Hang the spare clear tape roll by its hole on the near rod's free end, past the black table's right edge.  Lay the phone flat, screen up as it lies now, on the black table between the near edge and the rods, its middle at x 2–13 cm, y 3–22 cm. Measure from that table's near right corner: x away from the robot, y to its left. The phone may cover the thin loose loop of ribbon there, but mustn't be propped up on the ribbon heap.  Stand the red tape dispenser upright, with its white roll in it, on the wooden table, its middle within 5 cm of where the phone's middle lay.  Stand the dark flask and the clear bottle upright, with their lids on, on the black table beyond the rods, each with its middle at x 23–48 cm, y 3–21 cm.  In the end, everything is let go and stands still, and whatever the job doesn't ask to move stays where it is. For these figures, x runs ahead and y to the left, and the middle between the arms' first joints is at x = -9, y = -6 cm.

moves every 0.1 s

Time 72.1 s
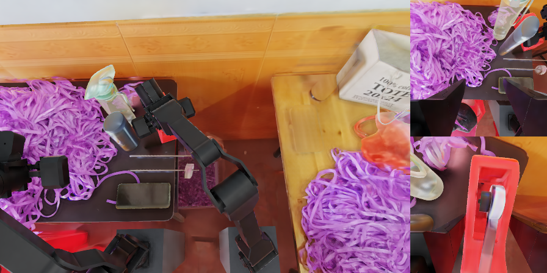C569 R469696344479589541590501544057 L412642289500589545600498504056

R502501501500501500486
R502500501500501500486
R501487500
R501474500
R507458498
R511447498502502501490
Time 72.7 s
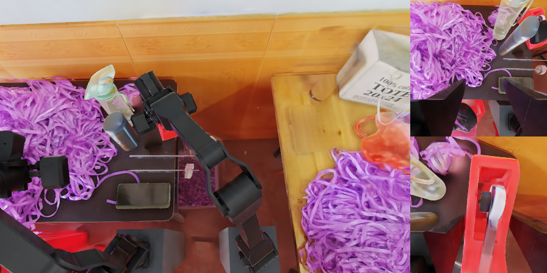C569 R472686344481590540590500543056 L412642289500589545600498504056

R528451495501506501490
R541459492501508501490
R547464491501509501490
R546464490501509501490
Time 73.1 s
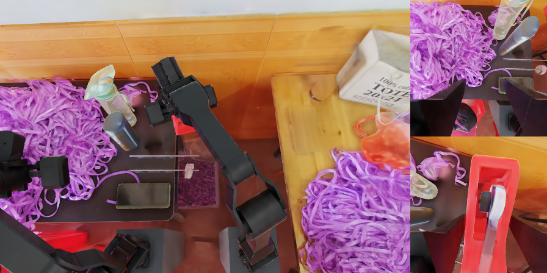C569 R488670341486590542595500533056 L412642289500589545600498504056

R546464490501510500490
R546463490500510500490
R546463491501511501490
R546462490501512501490
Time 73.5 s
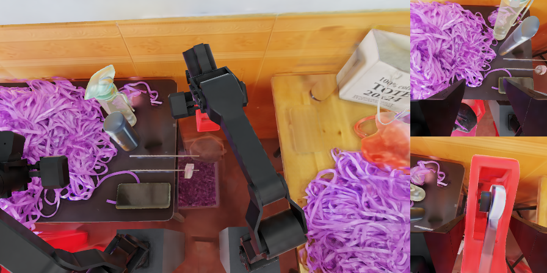C569 R507656337492590543598500518056 L412642289500589545600498504056

R542466491501511501490
R538469492501510501490
R520481496502506500490
R505491499
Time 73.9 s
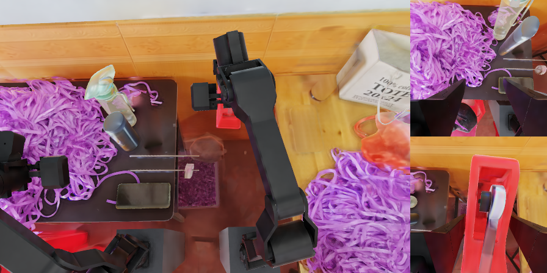C569 R520647334498590544600499506056 L412642289500589545600498504056

R497498500
R498498500
R499497500
R499497501
R499497500
hold
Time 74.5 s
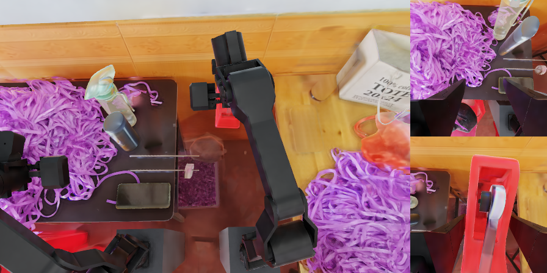C569 R519647335498589545600499506056 L412642289500589545600498504056

hold
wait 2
R503501505
R513506519500502500490
R529513536499505500490
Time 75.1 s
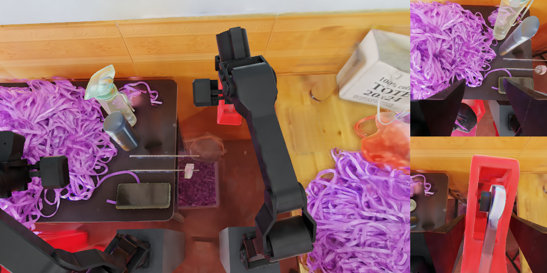C569 R522648339498589545600500504056 L412642289500589545600498504056

R547521550500507500490
R564529558500509500490
R582536558500510500490
R597544552500511500490
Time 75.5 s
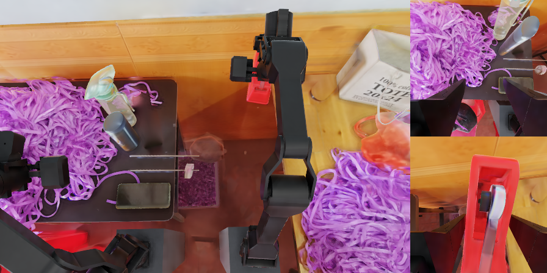C569 R550662361504590544600501491056 L412642289500589545600498504056

R607550541501511499490
R610552528502510499490
R605550515502509499490
R591545504501508499490
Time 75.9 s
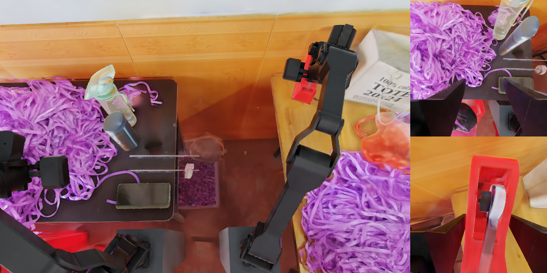C569 R593684370511589544597500476056 L412642289500589545600498504056

R569535497501506499490
R541521496501503500490
R516507499
hold
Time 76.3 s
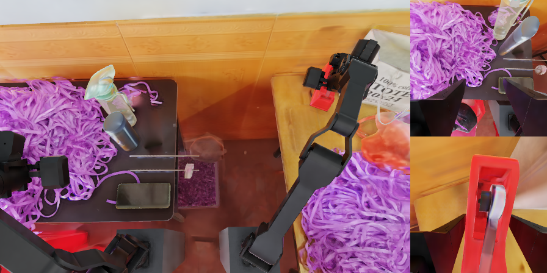C569 R608692369512589544596500472056 L412642289500589545600498504056

R498498502
hold
hold
R500498500
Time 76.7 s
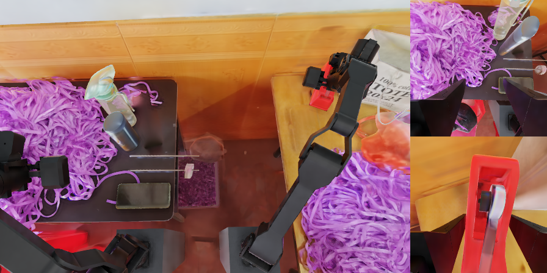C569 R607692369512589544596501472056 L412642289500589545600498504056

hold
hold
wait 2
R500506501
R499512501
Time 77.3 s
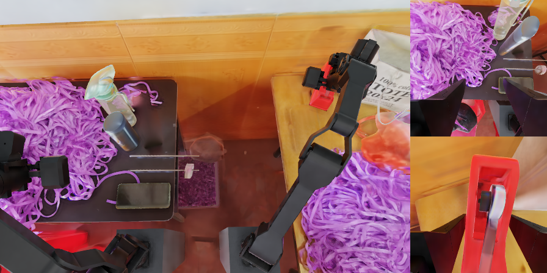C569 R607692369512589544596500472056 L412642289500589545600498504056

R500515500
R501517500
R500516501
R500510501
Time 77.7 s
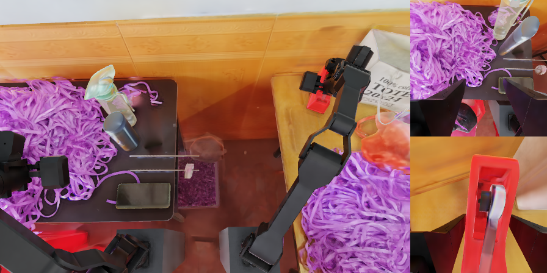C569 R607699369512589544596500473056 L412642289500589545600498504056

R500509499
R500509500
R501508500
R501504500
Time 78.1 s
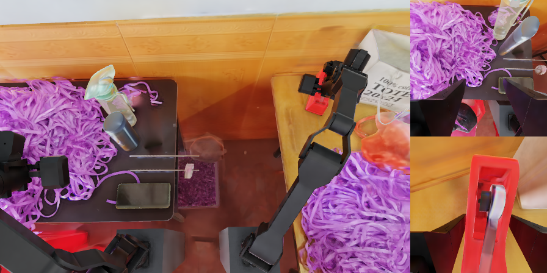C569 R607701369512589544596500473056 L412642289500589545600498504056

R501502500500500500520
R501500500500500500520
R500501499500500500515
R499503499
